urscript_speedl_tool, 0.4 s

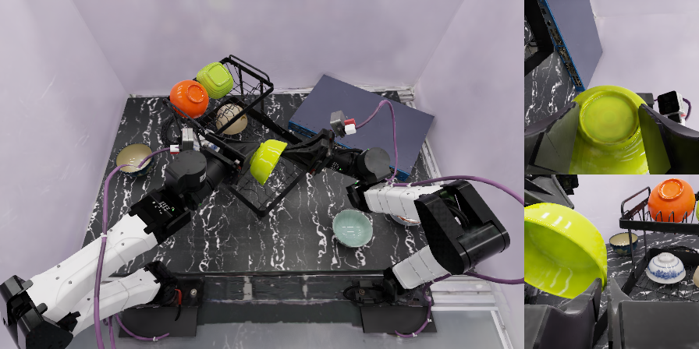R 46 583 412, -93 -28 25, 21 17 96, 6. L -40 555 392, 47 22 85, 26 -96 10, 57. Camera 850, -2 86 51, 100 2 0

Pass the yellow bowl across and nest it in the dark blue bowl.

speedl(in_tool([-0.002, 0.000, 0.001, 0.00, 0.00, 0.00]), a=5) # right
rq_move(255) # right
speedl(in_tool([0.001, 0.000, 0.000, 0.00, 0.01, 0.00]), a=5) # left
rq_move(140) # left
